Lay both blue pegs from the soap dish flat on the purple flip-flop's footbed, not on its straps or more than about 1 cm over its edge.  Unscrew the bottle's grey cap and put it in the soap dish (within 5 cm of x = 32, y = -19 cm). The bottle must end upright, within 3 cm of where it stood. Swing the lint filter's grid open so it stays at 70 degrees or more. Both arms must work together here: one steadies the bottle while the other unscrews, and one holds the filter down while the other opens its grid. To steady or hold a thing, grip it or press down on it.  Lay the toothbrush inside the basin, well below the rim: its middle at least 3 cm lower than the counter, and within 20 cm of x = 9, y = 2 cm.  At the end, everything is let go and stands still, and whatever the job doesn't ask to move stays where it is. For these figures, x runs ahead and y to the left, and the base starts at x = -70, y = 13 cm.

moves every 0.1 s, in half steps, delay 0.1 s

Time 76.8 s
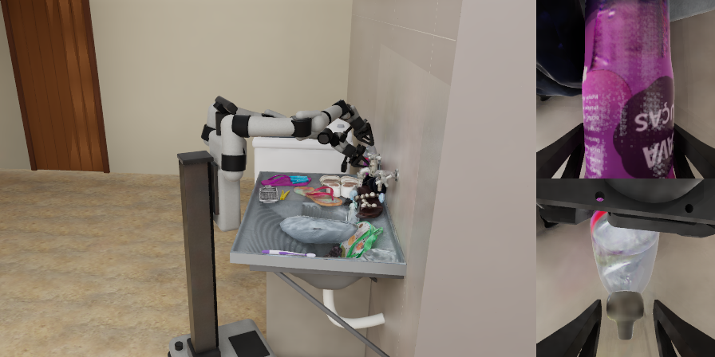C520 R618644762562578495527485595041e530606693 L620669765585546475535485592063e498626794

R494500504500530504500
R493500506500516504500
R496498505
hold
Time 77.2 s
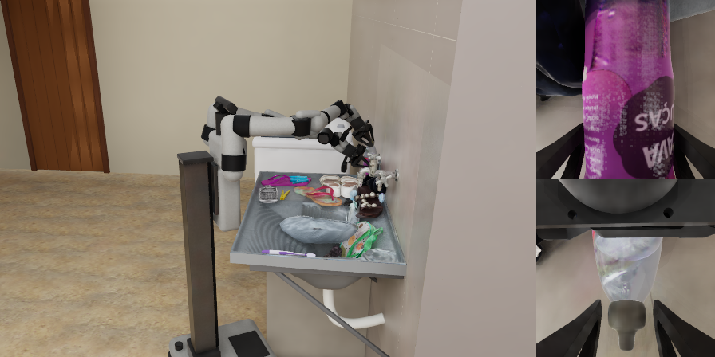C520 R618646763559579487540486591041e530607698 L620669765585546475535485592063e498626794

R499496497
hold
hold
hold
hold
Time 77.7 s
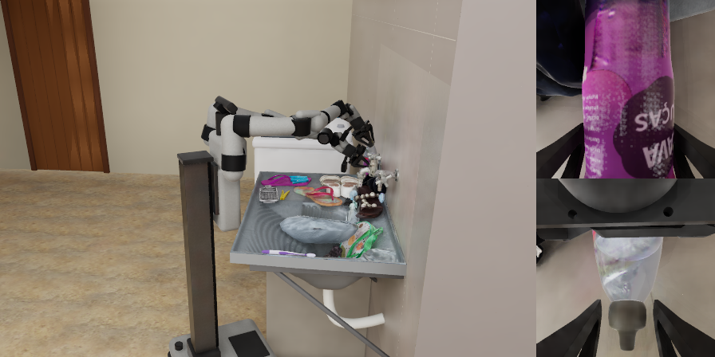C520 R618646763559580487540486591041e530607698 L620669765585546475535485592063e498626794

hold
hold
hold
hold
R500498500500500500473
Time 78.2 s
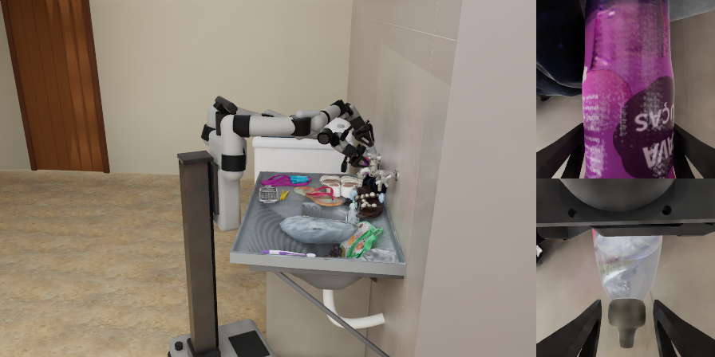C520 R618645763559580487540486591041e530607698 L620669765585546475535485592063e498626794

R500498500500500500473
R500498500500500500486
R500500500500500500489
R499500502500500500489
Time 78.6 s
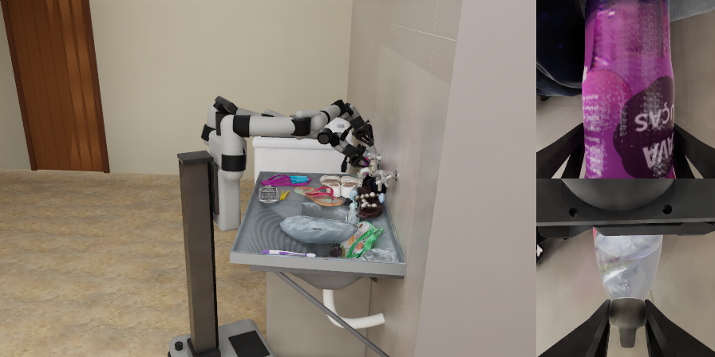C520 R618645763559580486540486591026e530607697 L620669765585546475535485592063e498626794

R501500503500500500489
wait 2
R500498500501492498490
R500498500499484497490
R502496501500472496490
R504496502500466494490
R502496501500464494490
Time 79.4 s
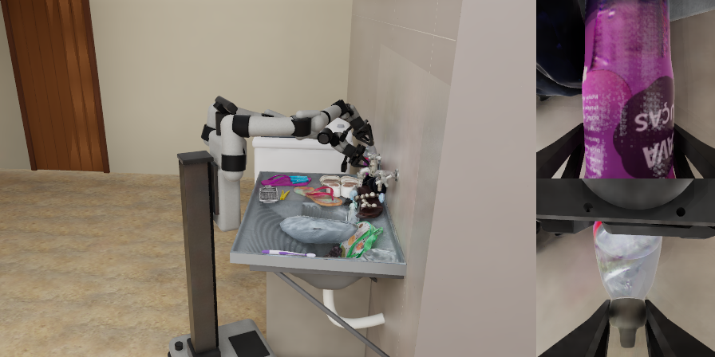C520 R618645763562578497524485596026e530606693 L620669766585546475535485592063e498626794

R503496499499464493490
R503496499499464493490
R503496499499464493490
R502496501500464494490
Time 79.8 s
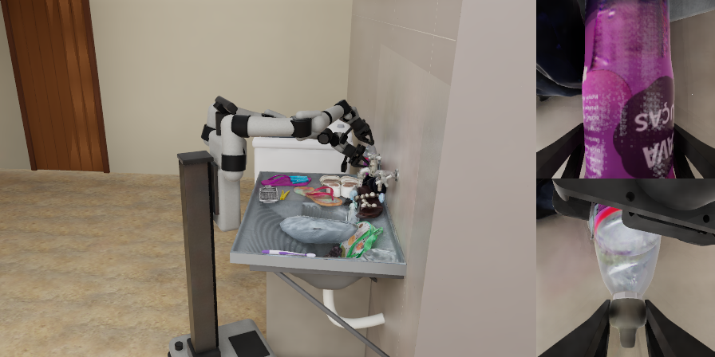C520 R618644763565575513497486599026e530606687 L620669766585546475535485592063e498626794

R502496501500464494490
R502496501500464494490e509514482
R503498499500464496490e510518487
R501502503500464496490
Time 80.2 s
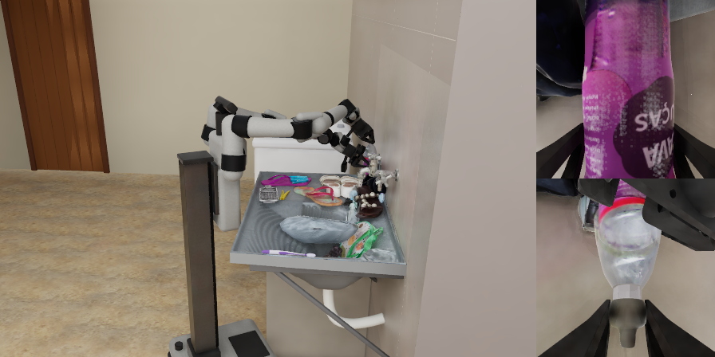C520 R618642764562572529470487595026e531607684 L620669766585546475535485592063e498626794

R501502503500464496490
R500500504500466496490
R498498504500470496490
R499492502501482498490
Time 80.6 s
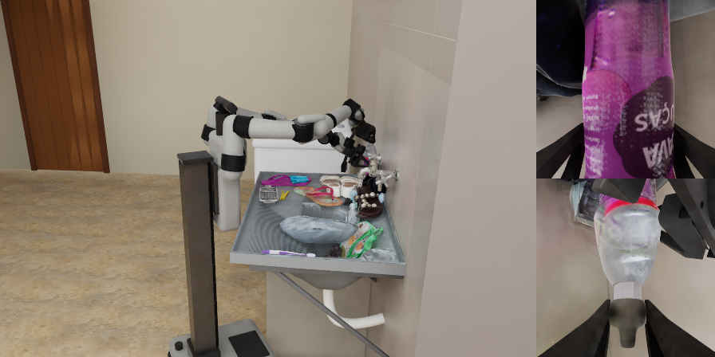C520 R618642764556571543448491585026e532608684 L620669766585546475535485592063e498626794

R500484500502490501490
R499486502
hold
hold
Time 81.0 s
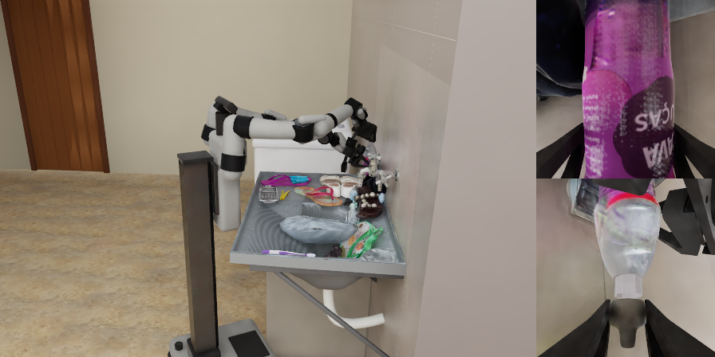C520 R618641764554570546444489582026e532608684 L620669766585546475535485592063e498626794

hold
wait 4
R497476492 L500498500500500500521
R491452485 L498498499500500500521
R477452467501504498490 L500498500500500500516
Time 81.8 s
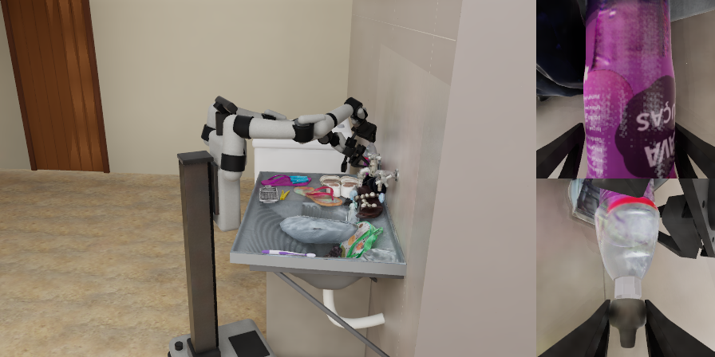C520 R616639763553572545444490582026e531607682 L620669766585546475535485592080e498626794

R463464448501506498490
R463486428498510499490
R474498422498514499490
R477508421497516501490e471496423
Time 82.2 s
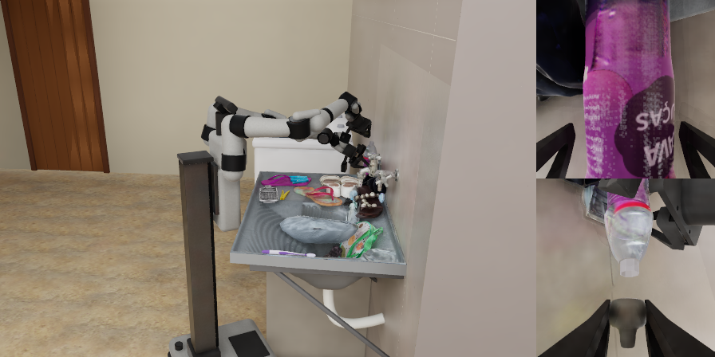C520 R608635753555571543447489584026e526602671 L620669766585546475535485592082e498626794

R475506425497516501490e469498429
R487502449502510501490
R486514444499512502490 L488492504
R476522438498514504490 L478486506
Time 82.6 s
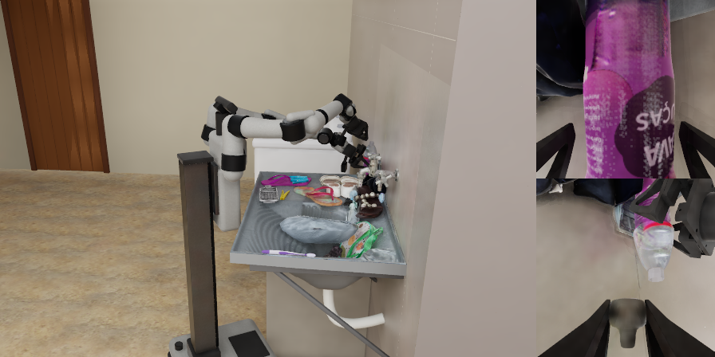C520 R604634742559571539454490588026e520601659 L620668765585546474536486592082e497625795

R470520427497514503490 L473482513
R486504444500512500490 L483492519
R484502446500512500490 L473488519
R475508440500514500490 L456480517
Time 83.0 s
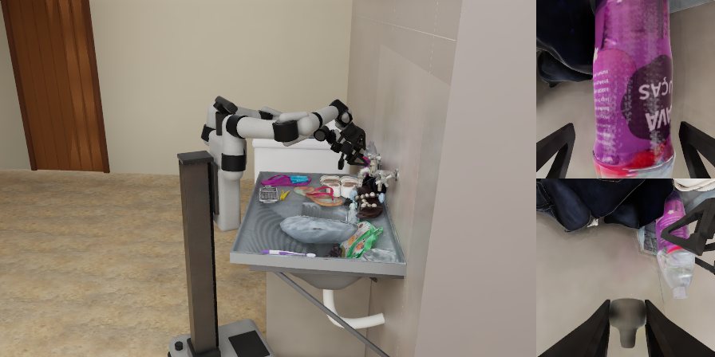C520 R600639731560573534460490591026e513600651 L615665766585545474536486592082e493622800

R469516429499514502490 L450472521
R486504444500512500490 L470480526
R483502447500512500490e465500468 L464484524499496502500
R474510444499512502490e459500463 L448484515498498504500
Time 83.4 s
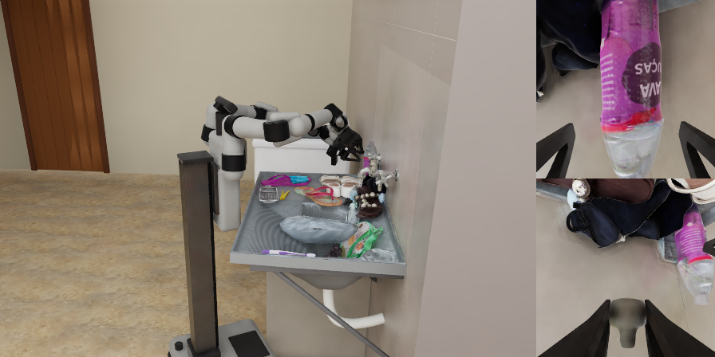C520 R594641720562573529467492594026e504598644 L607661768585545474536486592082e486617806

R470518427498516504490 L441478517498498506500
R485516442499514502490 L463480521
R481514447499512502490 L460490514497494507500
R473512445499512502490 L444498505495492513500
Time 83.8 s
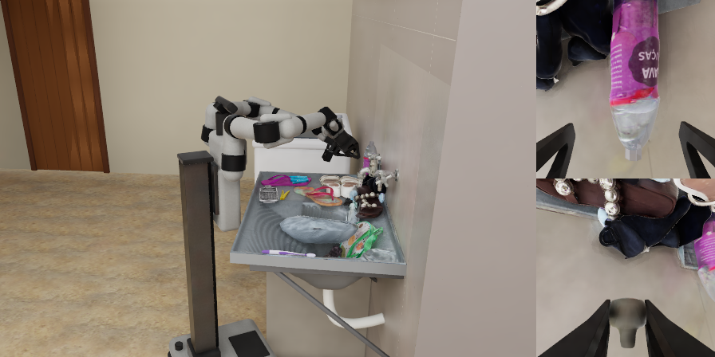C520 R590643709563574523474492596026e496598639 L598656770584547473535490593082e478613811

R468518426498516504490 L435498501493494517500
R481506447500512500490 L459492511496494509500e466490519
R481502453500510500490 L458496508494494510500e466494519
R473508445500512500490 L445502503489492515500
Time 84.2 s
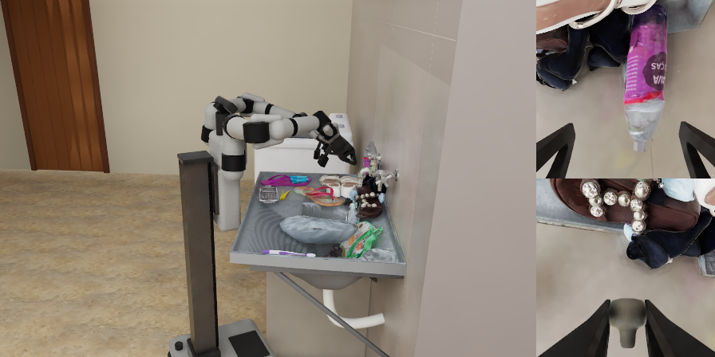C520 R585647698563576517481493598026e487597635 L587657769580553473533497594082e471609814

R468514431499516502490 L436498502489492517500
R480506448500512500490 L458494507495494511500
R483504452501510498490 L459494505495494511500
R478510443500512500490 L444500500491492516500
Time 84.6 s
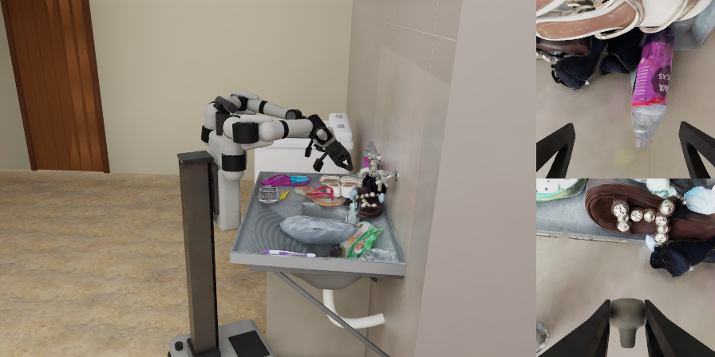C520 R580649688564576512489493599026e479597633 L577655768576558472529507595082e464606816

R472516426499516502490 L434498498490492518500
R483506447500510500490 L457498504495494511500e469496511
R488508452500510500490 L457498504495494511500e469498513
R487514443498512499490 L444502500491492516500
